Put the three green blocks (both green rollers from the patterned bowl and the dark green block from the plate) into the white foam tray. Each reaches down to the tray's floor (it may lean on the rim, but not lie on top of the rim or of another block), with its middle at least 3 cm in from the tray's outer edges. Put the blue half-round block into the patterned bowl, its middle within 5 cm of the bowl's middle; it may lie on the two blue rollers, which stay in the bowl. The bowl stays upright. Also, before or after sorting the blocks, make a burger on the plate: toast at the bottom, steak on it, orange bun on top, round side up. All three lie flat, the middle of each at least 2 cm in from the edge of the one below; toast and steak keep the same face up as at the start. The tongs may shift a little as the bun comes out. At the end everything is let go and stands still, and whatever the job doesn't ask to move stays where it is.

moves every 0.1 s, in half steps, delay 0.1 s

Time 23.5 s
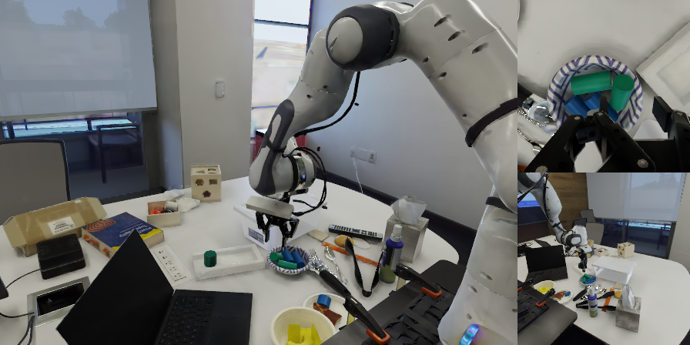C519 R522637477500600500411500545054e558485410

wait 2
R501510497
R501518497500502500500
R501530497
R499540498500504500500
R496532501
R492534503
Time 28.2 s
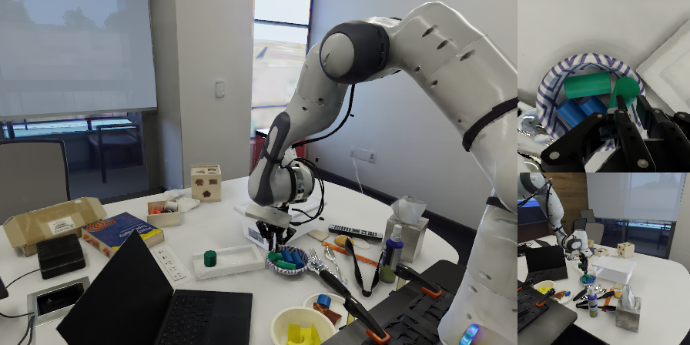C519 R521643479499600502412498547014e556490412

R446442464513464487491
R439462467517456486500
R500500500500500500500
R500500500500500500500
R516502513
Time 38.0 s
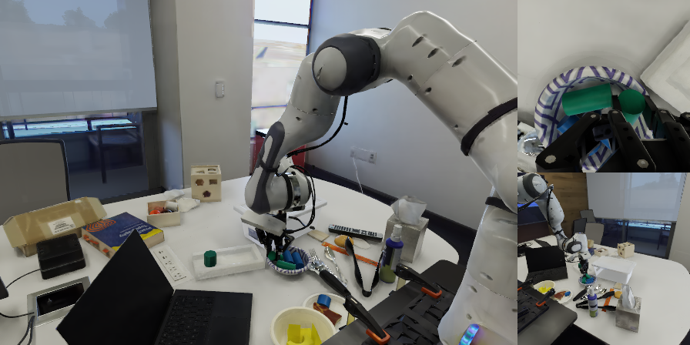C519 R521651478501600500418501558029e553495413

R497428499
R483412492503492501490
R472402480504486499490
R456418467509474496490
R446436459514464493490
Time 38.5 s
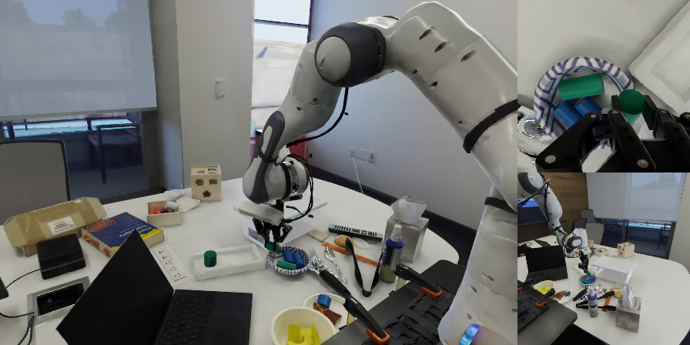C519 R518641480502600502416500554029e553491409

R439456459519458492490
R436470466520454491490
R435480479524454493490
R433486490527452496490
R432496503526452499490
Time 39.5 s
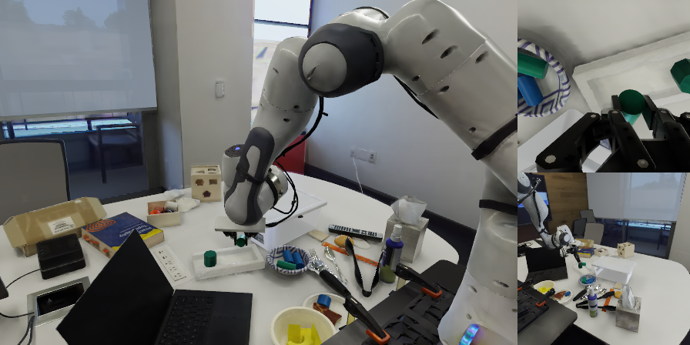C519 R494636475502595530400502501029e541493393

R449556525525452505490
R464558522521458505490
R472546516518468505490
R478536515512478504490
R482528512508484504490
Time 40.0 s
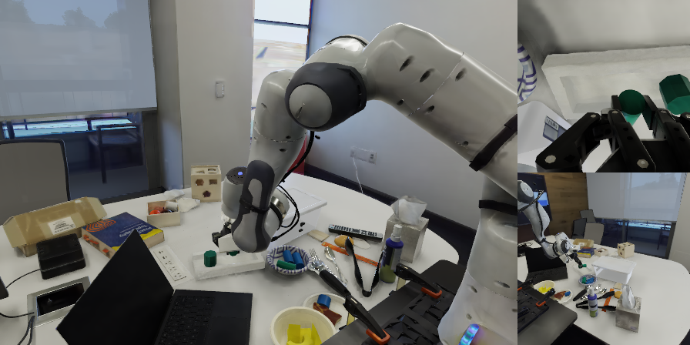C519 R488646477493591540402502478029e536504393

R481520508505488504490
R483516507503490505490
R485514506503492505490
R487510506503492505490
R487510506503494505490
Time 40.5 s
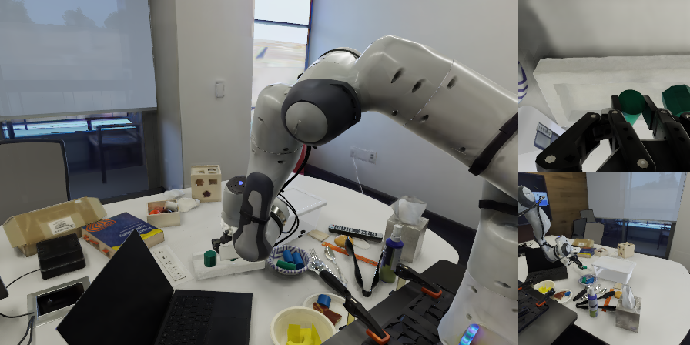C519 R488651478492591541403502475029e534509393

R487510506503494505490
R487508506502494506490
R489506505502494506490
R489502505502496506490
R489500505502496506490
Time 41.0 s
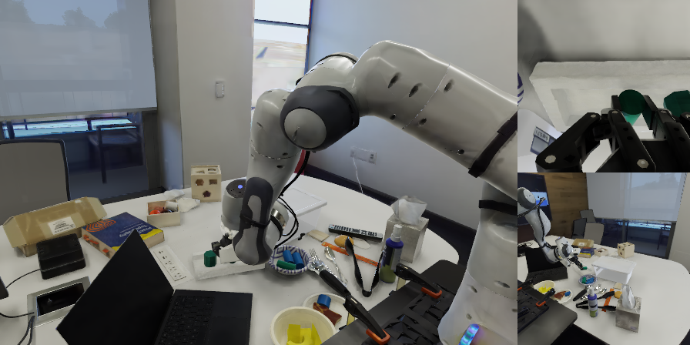C519 R488653478492591542403503475029e534512394

R489500505502496506490
R491500504502496506490
R491500504502496506490
R492500503502496506490
R494500502
R494498499
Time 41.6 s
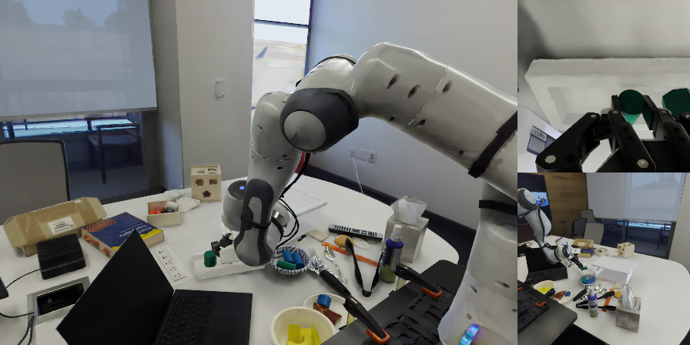C519 R487653479489590543404501473029e534512394

R496498498
R498498497
R498498497
hold
hold
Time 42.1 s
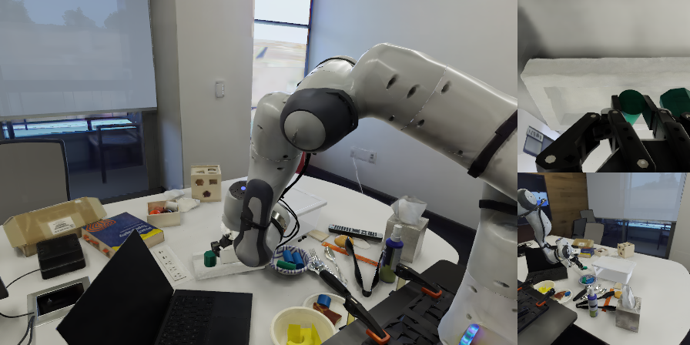C519 R486653478488590542404500472029e534513395

hold
hold
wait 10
R502498499499500498516
R502498499499500498516
R503498498499500498516
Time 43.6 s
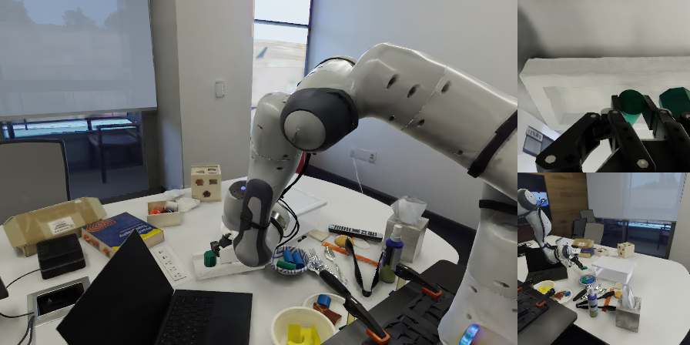C519 R486653479488590542404500473032e534513395

R503500498499500498510
R505502497
R506502498
R505502497
R503502498
hold
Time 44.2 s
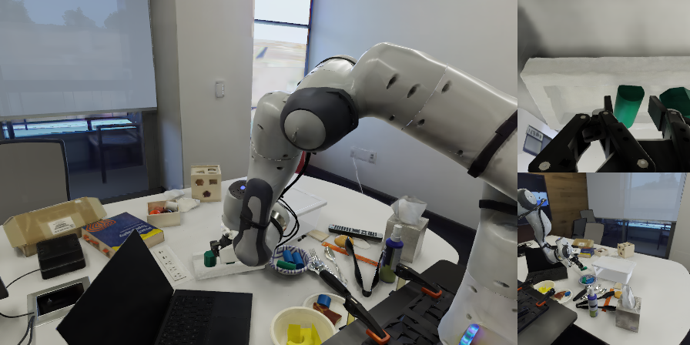C519 R486653478488590542404500472045e534512394

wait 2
R501490494
R502482492
R506458481
R510438472
R526424463491512497500
R542418462479522495500
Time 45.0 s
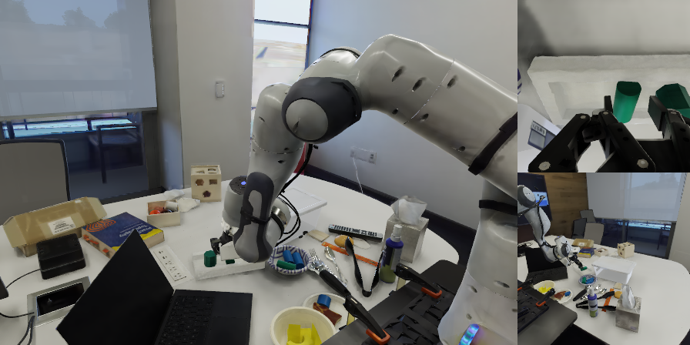C519 R487649476488590541404500473045e536507394

R566426472471530493509
R580436479468534495509
R594454492464536498513
R600470502464536500506
R599484507465536502511
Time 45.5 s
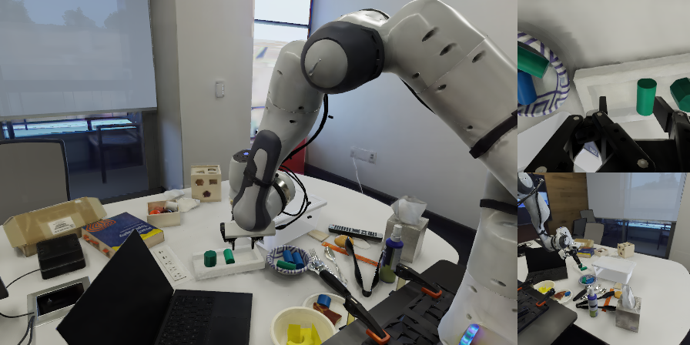C519 R499638472499597525400502490058e544491397

R597492511466536504506
R593498512466536504511
R591502513467536505506
R587504514468536507506
R578506515471532507500
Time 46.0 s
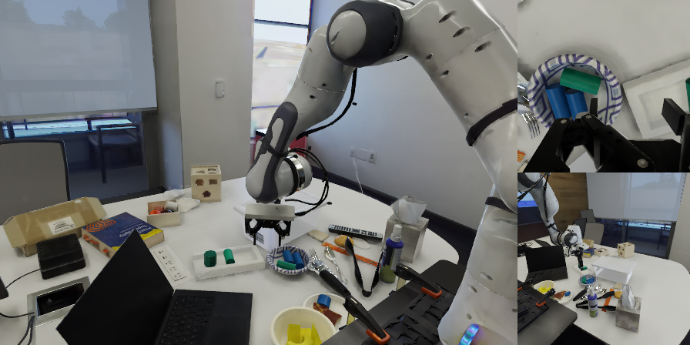C519 R517637473502600502401502511073e558484409

R562506513477528506500
R549512512483524507500
R536516510486522505500
R527520511489518505500
R522520511491516504500
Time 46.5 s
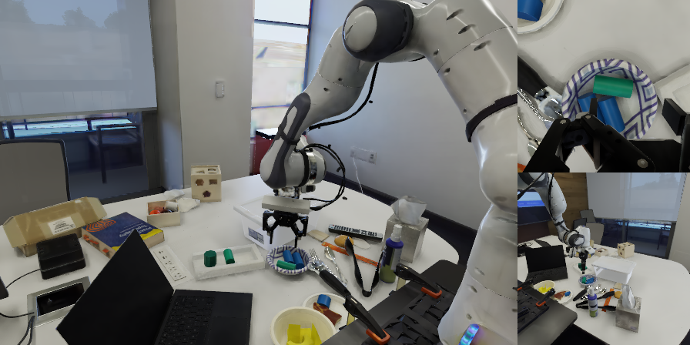C519 R529637473498599488403501525073e568483416

R520522515492514503500
R517522518495514503500
R511526517497512502500
R505532518498510501500
R503538515500508500500
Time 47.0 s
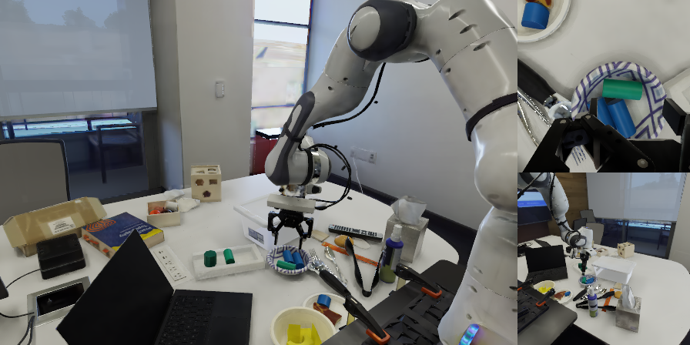C519 R532638472495598483404501529073e570483419

R500536517502506499500
R500532522503506501500
R501526526503506501500
R500522529504508499500
R499522530504508499500
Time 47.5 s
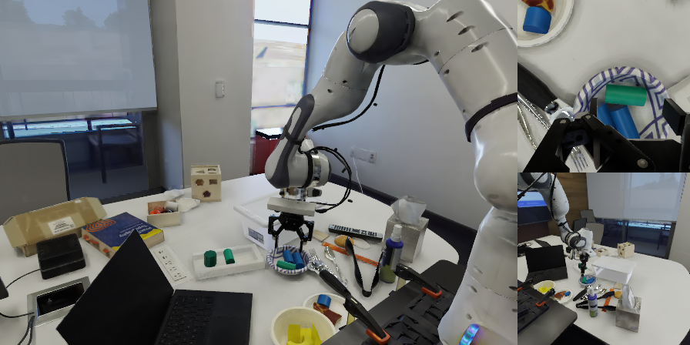C519 R532640471496598481404501529073e570484419

R499522530504508499500
R502522528504508499500
R503518522504506499500
R502512513
R499504506
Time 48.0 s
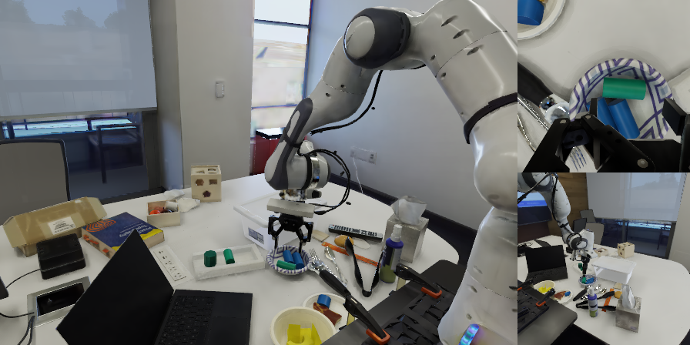C519 R532642474495598483405501531073e570486421

hold
R499494498
R499494496
R499494496
R499494496
R499494496
R502494496
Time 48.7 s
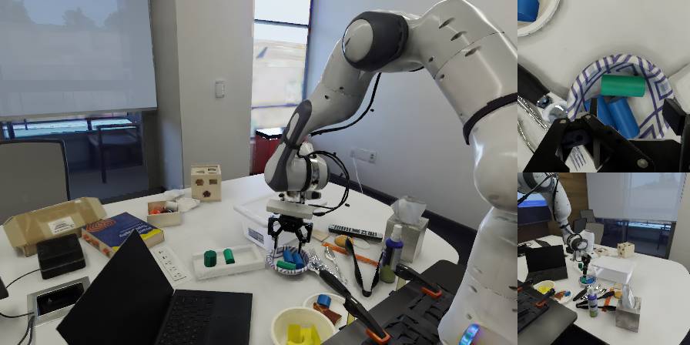C519 R532643475495599484405500532073e569487421

R502494496
R503494498
R505496497
R505496497
R505498494
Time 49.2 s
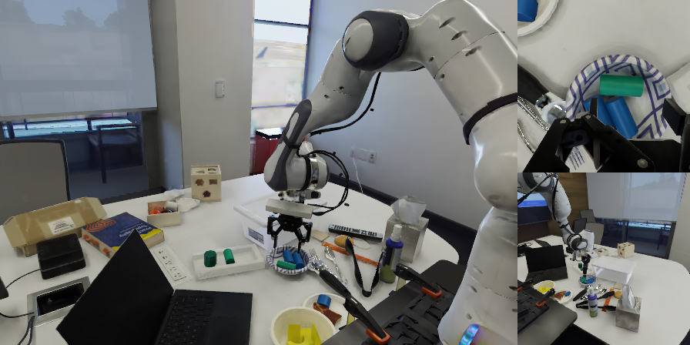C519 R532643475495599484405500532073e569487421

R504500495
R503500498
hold
hold
hold
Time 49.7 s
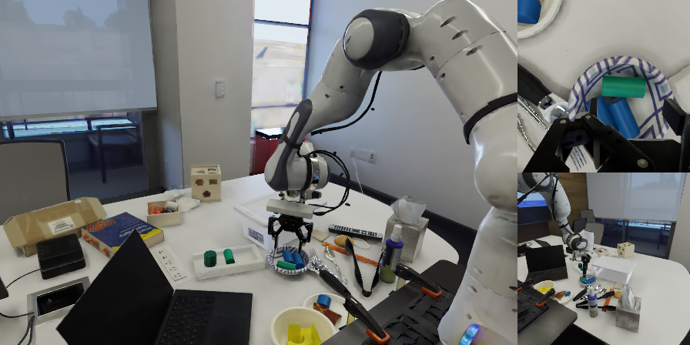C519 R532643474495599484405501532073e569487421

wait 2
R500506500500502500500
R499512498500504500500
R501526497500506500500
R499540496498508501500
R497548495498508501500
R493552497499506503500
R490552500
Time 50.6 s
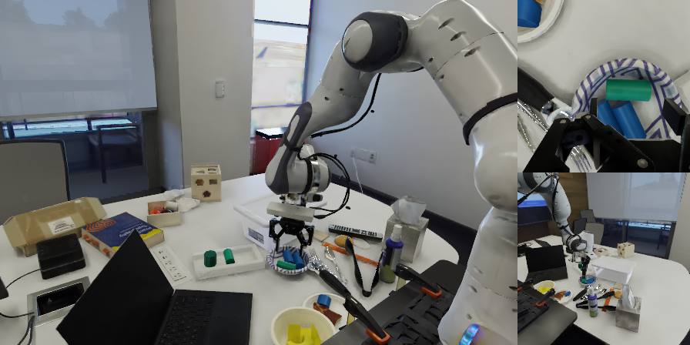C519 R533645473495598483406501534073e569488421

R487548502
R483542504
R483538507
R481536508
R481536508
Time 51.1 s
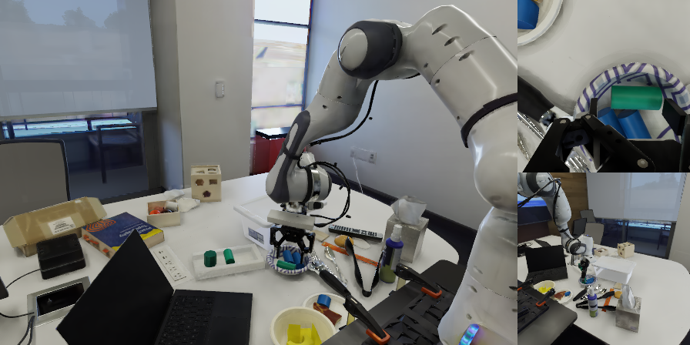C519 R534650471496599484406502535073e568491423

R481534508
R481532508
R482528510
R482522510
R484520508
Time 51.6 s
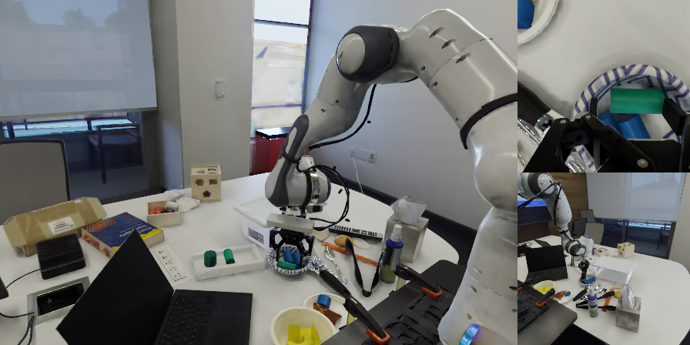C519 R534653471496599484406502535073e567493423

R484520508
R484520508
R487518506
R492516506
R496508505
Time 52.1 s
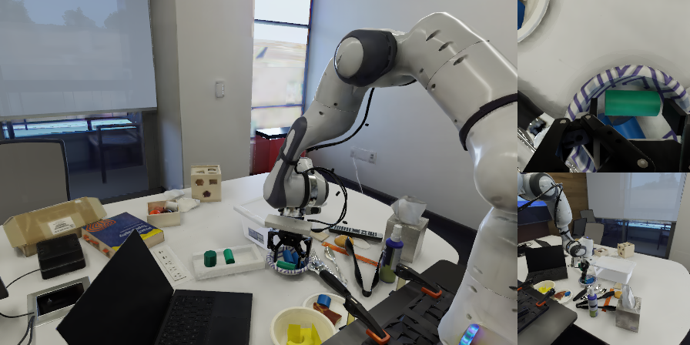C519 R532655472494598484407501536073e567495424

R501502504
R501496502
R502494499
R501494497
R501494497
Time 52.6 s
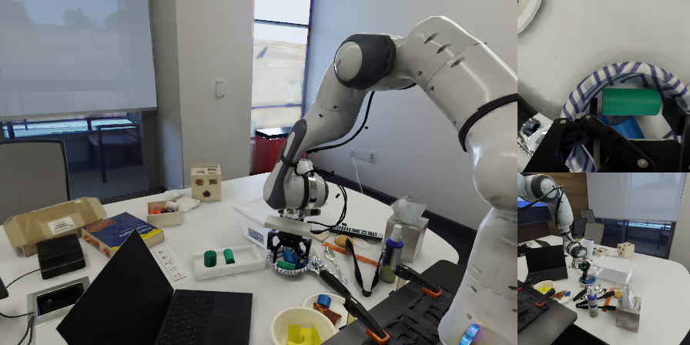C519 R532656473493598484407500536073e567497425

R502494496
R502494496
R502494496
R502494496
R502494496
R502494496
R502496496
R504496495
R504498495
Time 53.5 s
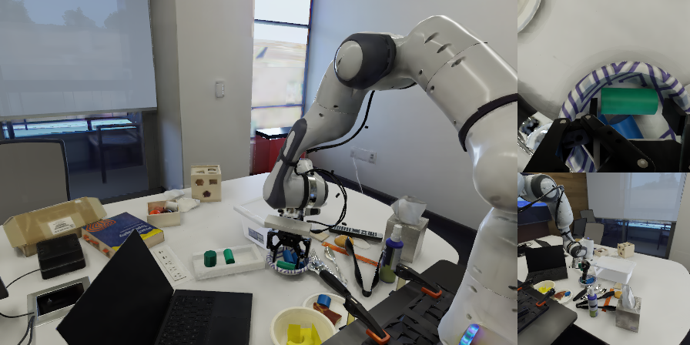C519 R531655473493598484407500536073e567496425

R502498496
hold
hold
hold
hold
R500502500499500498460
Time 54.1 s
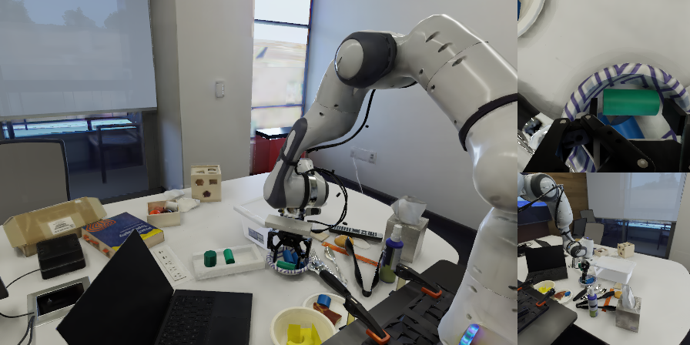C519 R532655472493598484407500536073e568496425

R500502500499500498460
R500502500499500498460
R500502500499500498460
R502502499499500498460
R500502500499500498460
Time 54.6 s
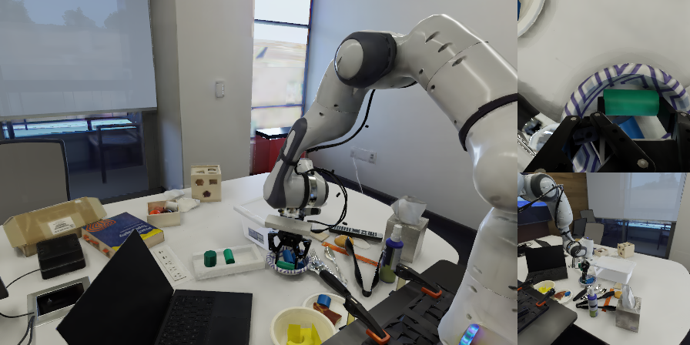C519 R532655472494598484407500536059e567496425

R501502502499500498460
hold
hold
hold
hold
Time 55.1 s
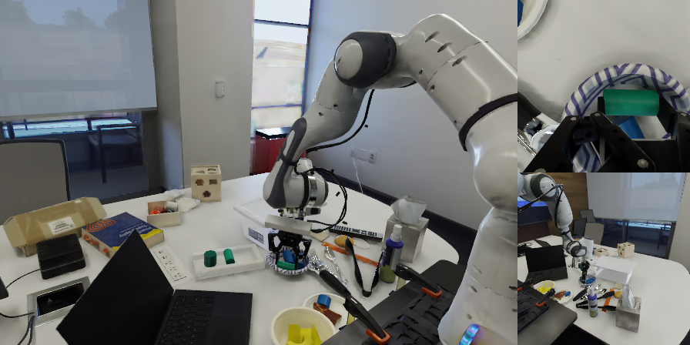C519 R532655472494598483406501535059e567496425

R499494503
R499484503
R499460503
R499436503
R495414503503504501490
R493402500
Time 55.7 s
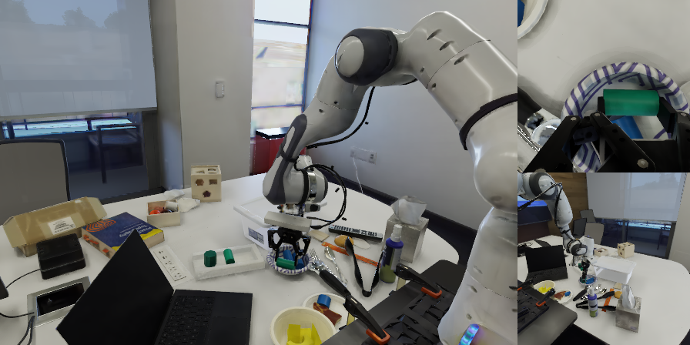C519 R531651473494598483407501536059e567493423

R477408501506520498490
R462422504507532496490
R445444508508542494490
R436464512508548494490
R429482519508550494490
